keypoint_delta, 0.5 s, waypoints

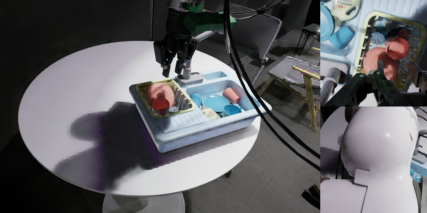R 53 321 526, -7 99 -8, -80 -11 -59, 44. Camera 521, 4 65 76, 100 -6 0

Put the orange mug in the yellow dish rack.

R503504499506500504498500498
